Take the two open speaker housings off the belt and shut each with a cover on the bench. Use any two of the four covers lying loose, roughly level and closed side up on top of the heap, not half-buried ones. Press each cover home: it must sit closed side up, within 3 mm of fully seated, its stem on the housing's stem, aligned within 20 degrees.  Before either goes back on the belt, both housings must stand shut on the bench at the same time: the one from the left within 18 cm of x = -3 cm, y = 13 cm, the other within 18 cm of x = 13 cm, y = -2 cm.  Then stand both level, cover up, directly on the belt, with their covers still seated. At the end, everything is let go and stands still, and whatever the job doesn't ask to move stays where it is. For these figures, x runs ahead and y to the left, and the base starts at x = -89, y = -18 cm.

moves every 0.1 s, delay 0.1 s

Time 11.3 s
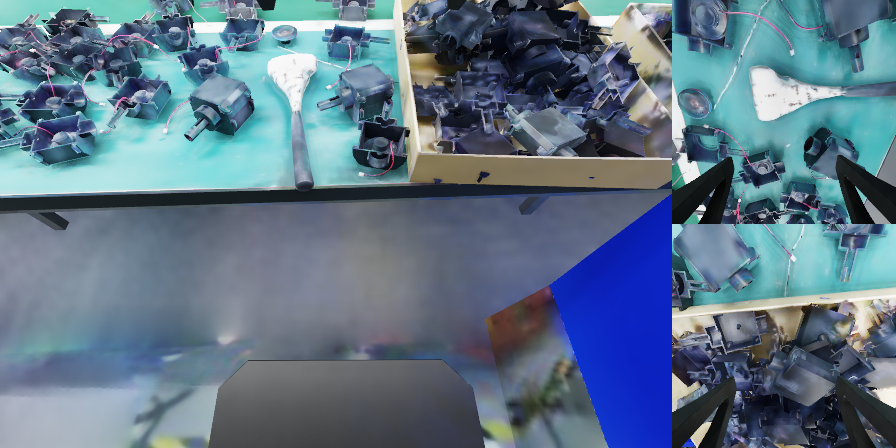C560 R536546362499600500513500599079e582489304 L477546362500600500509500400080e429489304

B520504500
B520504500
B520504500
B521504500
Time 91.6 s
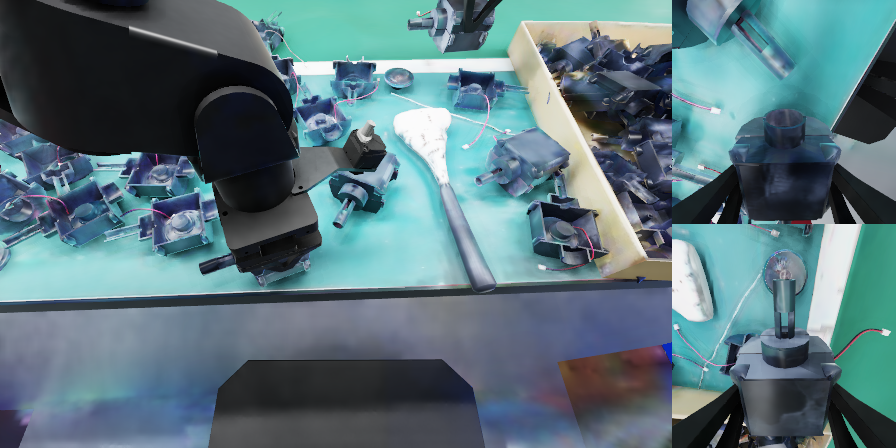C560 R546553368499600500486500599059e581488310 L486568288499600498537498407059e421482302

L502465505
L501458505
L503465521503502498490
L503476536503504498490
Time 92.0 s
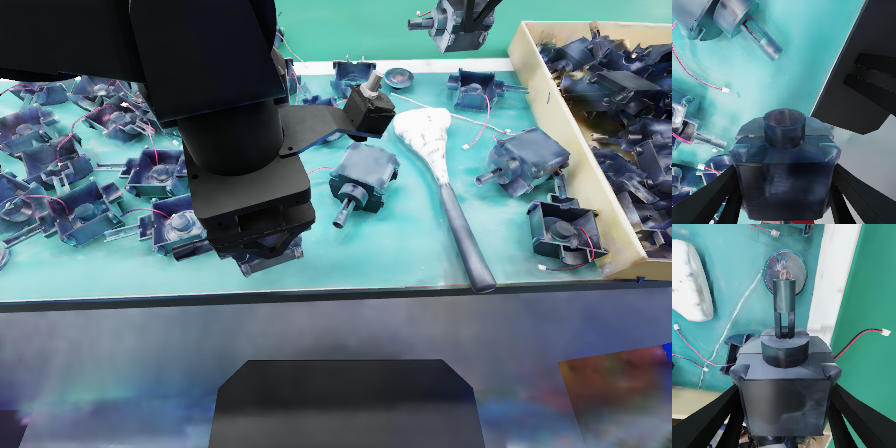C560 R546553368499600500486500599059e581488310 L486556287498600497534498406059e417476296

L503485540502500498490
L502490542503500498490
L501495544502503499490e502496499
L501499544500501500490e506495501
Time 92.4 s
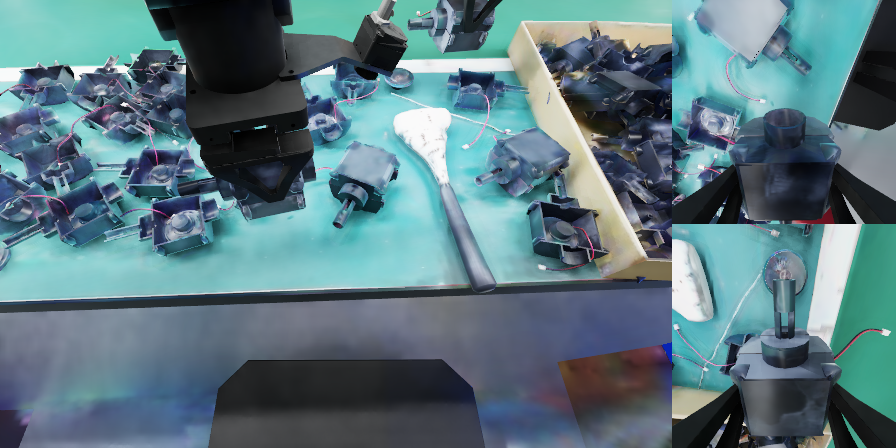C560 R546553368499600500486500599059e581488310 L487551298500600498524498403059e414475293

L499498547502501501490
L502497548503503500490
L502499545501503500490
L502502544500503500490e515500509
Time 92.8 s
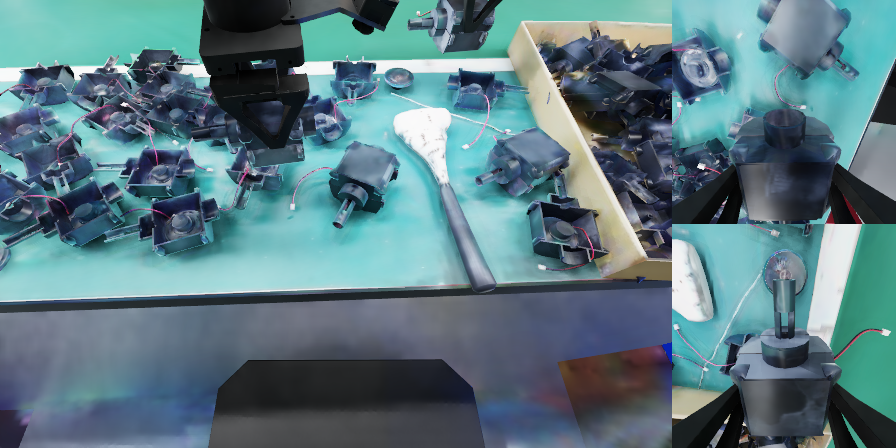C560 R546553368499600500486500599059e581488310 L487550313500600500516500401059e415475294

L501503544500503500490e517499510
L500501545502502501490
L501499546502502500490
L501502545500503500490
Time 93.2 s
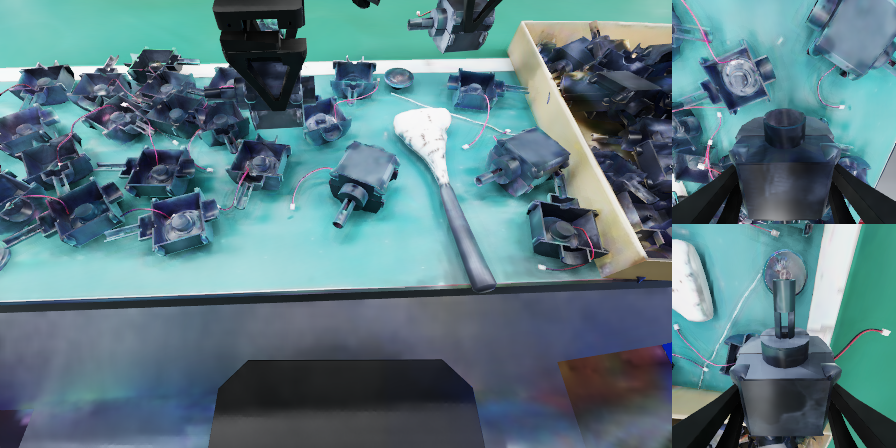C560 R546553368499600500486500599059e581488310 L486551327500600499507499400059e420476298

L502503543500503500490
L502502545501503500490
L502500545501504499490e525505513
L503500544501503499490e527504513
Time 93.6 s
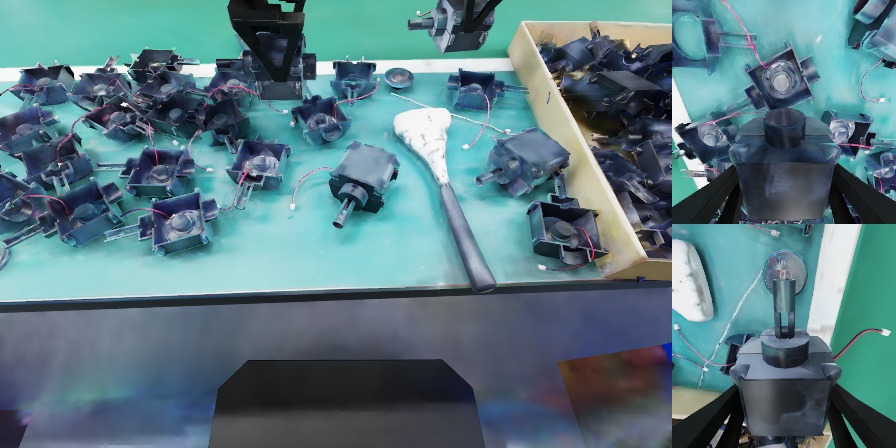C560 R546553368499600500486500599059e581488310 L486552341500600498496498400059e426479303

L500500541502501501490
L499502535502500501490
L499503529501500500490
L500501524501501500490
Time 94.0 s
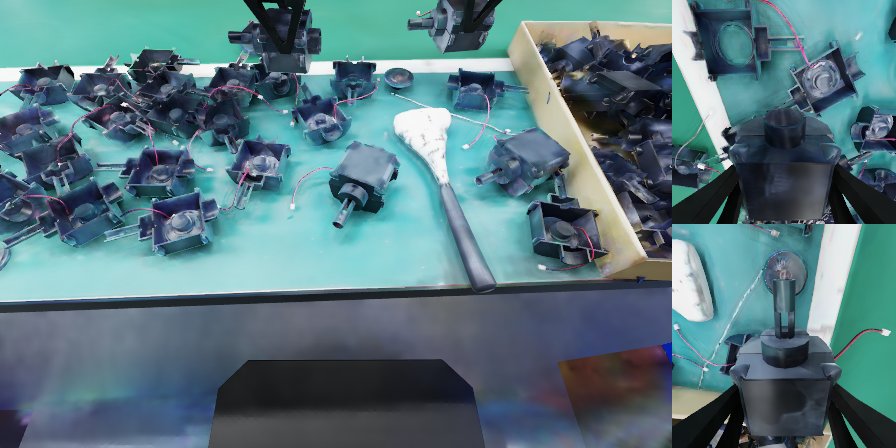C560 R546553368499600500486500599059e581488310 L487552354500600499490499400059e434481306

L500501519
L501502516500499500490
L501502513e515501504
L502502513500500500490e515501504
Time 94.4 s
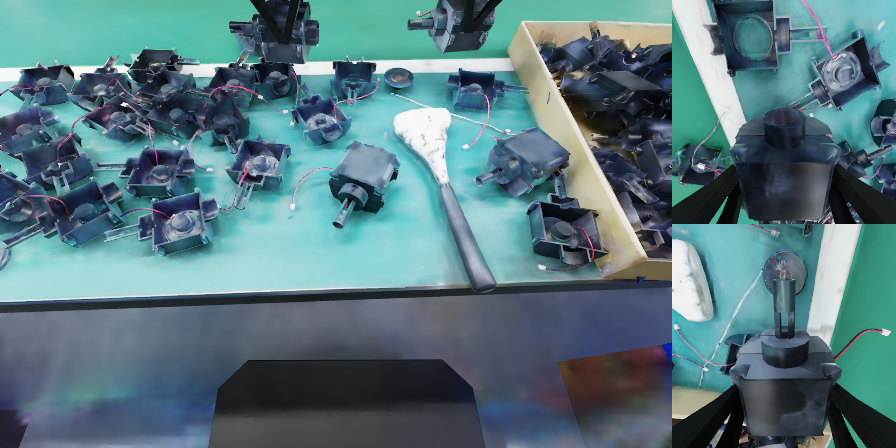C560 R546553368499600500486500599059e581488310 L486552359500600499488499401059e438483309

L500500512
L501498513502499500490
L501500512501500500490
L501502508
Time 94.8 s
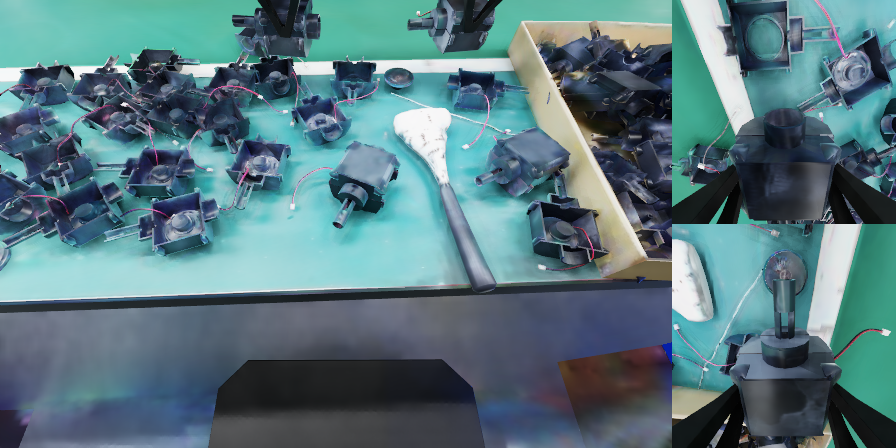C560 R546553368499600500486500599059e581488310 L486552362499600499486499401059e442484309

L503503506
L502502503
L502501503
L502502502
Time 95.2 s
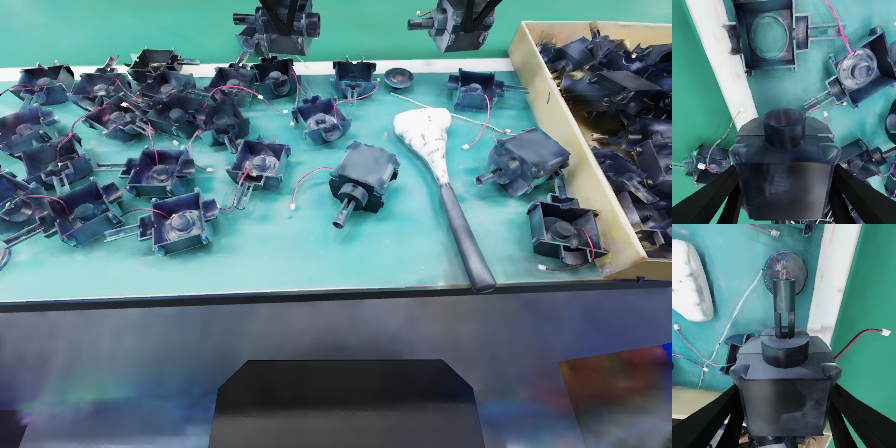C560 R546553368499600500486500599059e581488310 L486552364499600499486499401059e443485310

L502502503
L502501501
hold
hold
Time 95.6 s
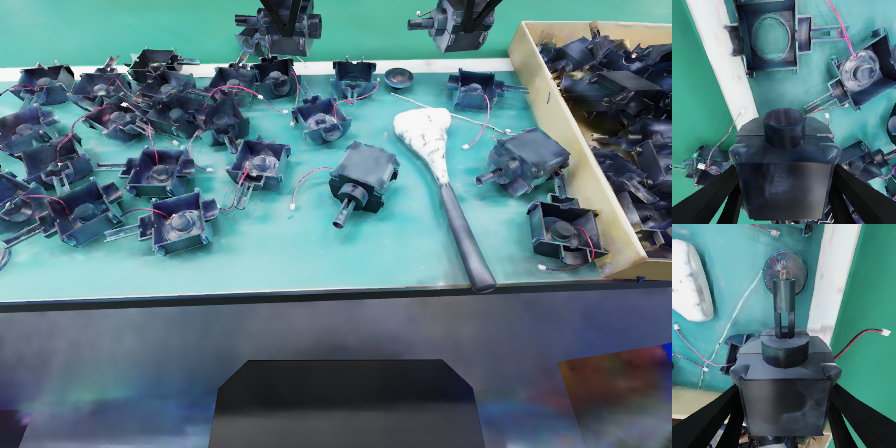C560 R546553368499600500486500599059e581488310 L487553364499600499486499401059e444485310

hold
B504499500
B508496500
B512494500
B516492500
B518491500
B519490500
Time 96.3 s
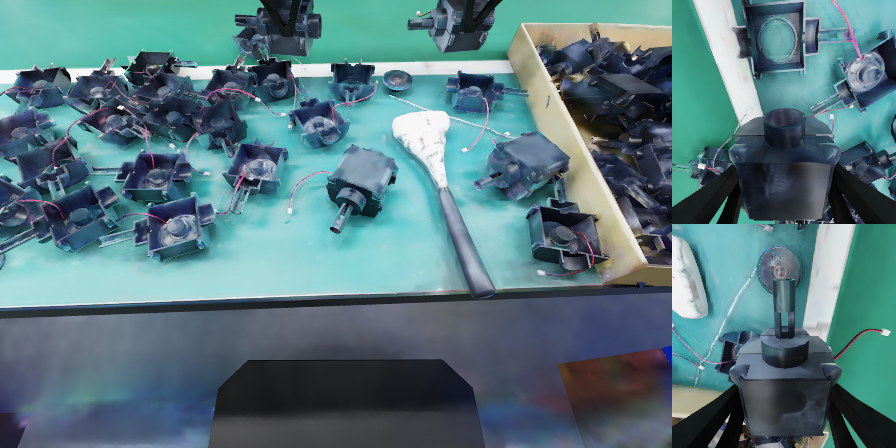C560 R545553365499600500486500599059e580488307 L485553361499600499486499401059e442485307

B519490501
B519490500
B519490500
B519490500
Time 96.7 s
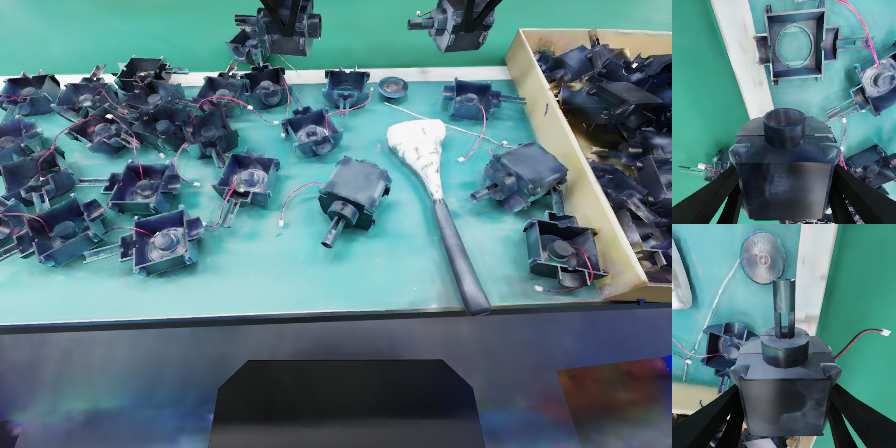C560 R544555363499600500486500599059e579489304 L485554359499600499486499401059e442487305

B518490500
B518490500
B518490500
B518490500
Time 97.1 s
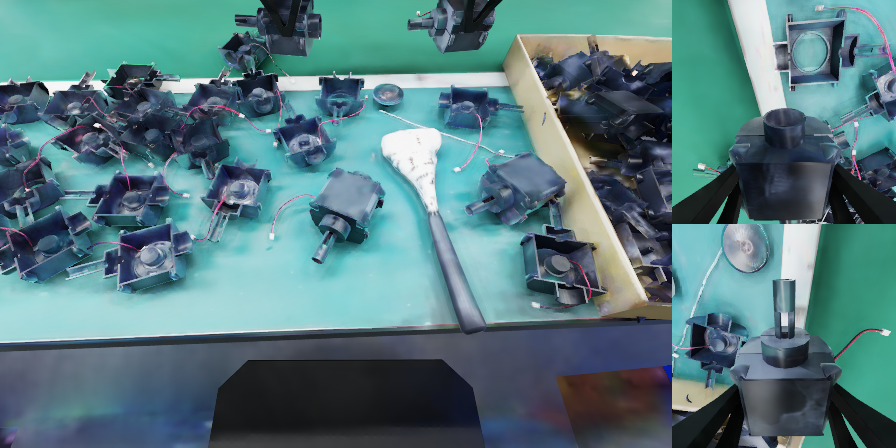C560 R546553367499600500486500599059e581488309 L487553363499600499486499401059e444486309

B518490500
B519490500
B519490500
B519490500
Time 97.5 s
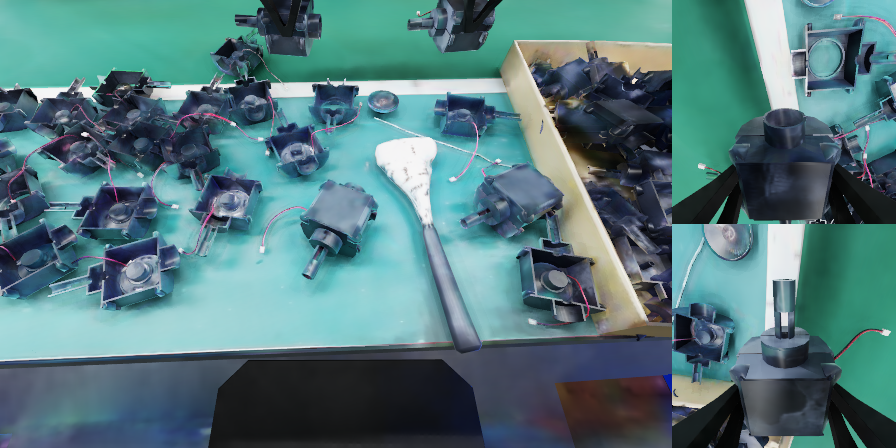C560 R543555366499600500486500599059e578490308 L484555362499600499486499401059e441488308

B519490500
B519490500
B518491500
B518491500
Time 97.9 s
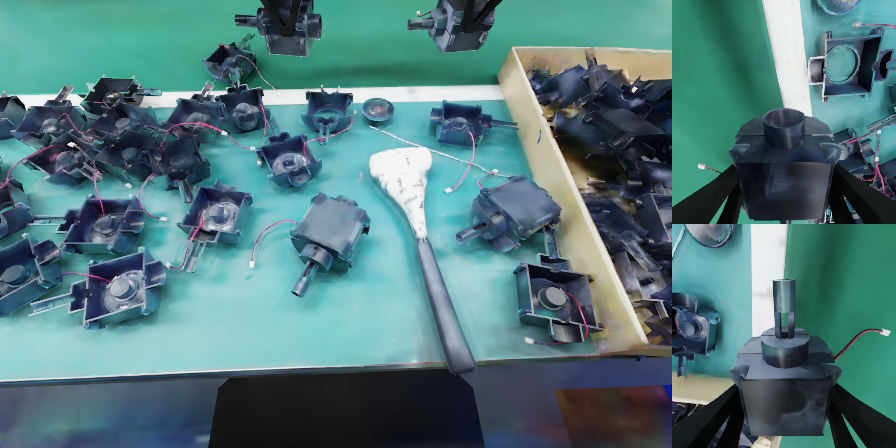C560 R544555366499600500485500599059e580490308 L485555361499600499487499401059e443488307

B518491500
B518490500
B519490500
B519490500
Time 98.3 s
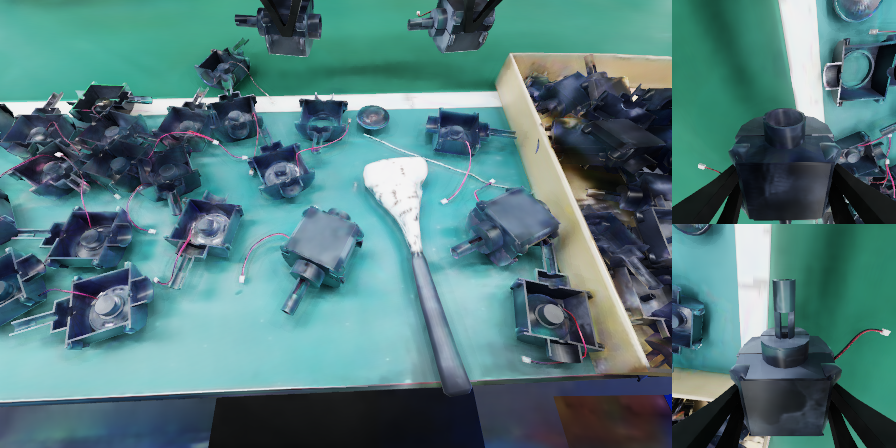C560 R543554366499600500487500599059e578489307 L484554362499600499486499401059e441487308

B519490500
B519490500
B514492500
B510495500
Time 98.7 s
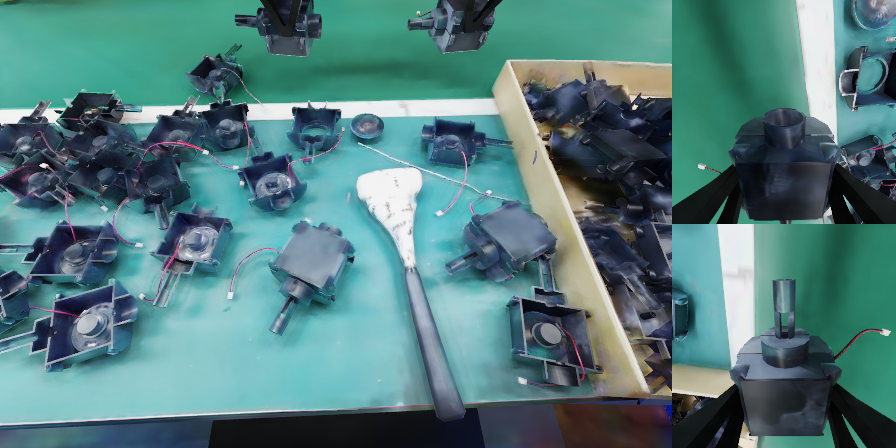C559 R546553370499600500485500599059e582488311 L487552365499600499487499401059e444485311

B505497500
hold
hold
hold
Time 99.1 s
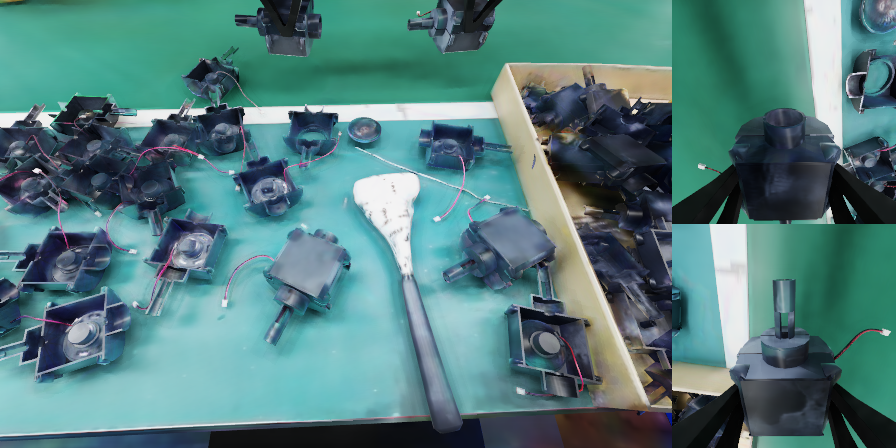C559 R546558368499600500486500599059e581493309 L486558364499600499486499401059e443491310

R500507500 L501507501
R501513501 L501513501
R500521499 L500524501500499501490
R501529498497501500490 L502528500
R500525497497501501490 L503522498
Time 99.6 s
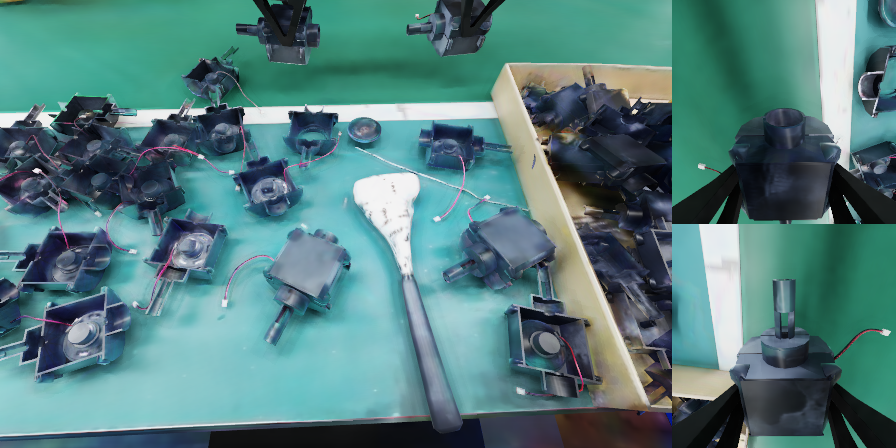C559 R546562368500600502485498599059e581495310 L486563365498600501488500401059e443493311

R500519499 L503517498
R500514500 L503514499
R501514499 L502514498
R502514497 L502512498
